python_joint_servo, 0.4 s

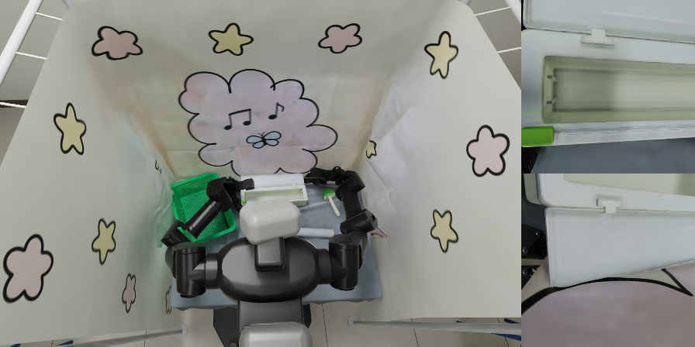R joints -37 -29 30 -41 14 -25 57, 551 -229 26, 31 62 -72, 94 -11 31, 0. L joints -28 26 -46 -91 -29 42 -72, 434 88 11, 1 -34 -94, -100 -4 0, 89. Camera -134 39 1447, 45 -3 -89, -4 -100 1
right.servo_j([-0.653, -0.514, 0.516, -0.713, 0.238, -0.438, 0.995])
right.gripper.move(0.000)
left.servo_j([-0.494, 0.449, -0.808, -1.582, -0.514, 0.732, -1.258])
left.gripper.move(0.089)

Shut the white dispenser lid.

right.servo_j([-0.520, -0.627, 0.424, -1.152, 0.168, -0.180, 1.086])
left.servo_j([-0.495, 0.448, -0.808, -1.582, -0.517, 0.733, -1.260])
left.gripper.move(0.064)
